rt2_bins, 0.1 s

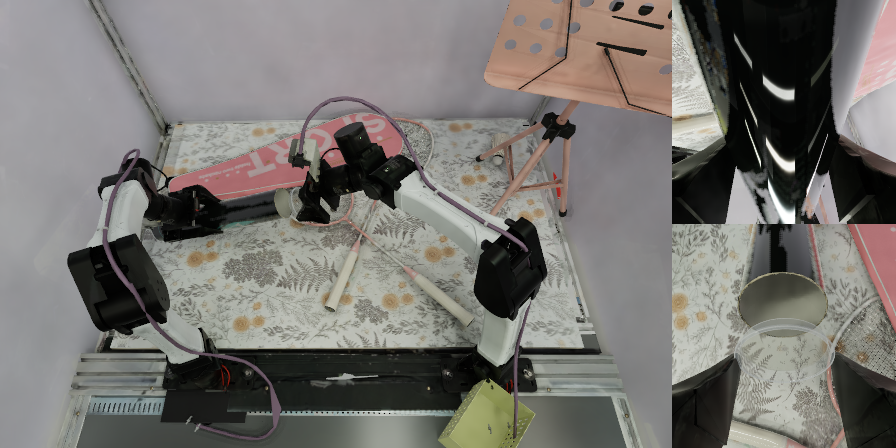R 309 95 225, 7 88 -46, 100 -9 -3, 67. L 327 310 135, 29 -41 -86, 95 6 30, 66. Camera -175 -1 955, 51 3 -86, 1 -100 -3

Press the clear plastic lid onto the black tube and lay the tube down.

0 128 128 128 129 129 128 176 128 128 128 128 128 128 182
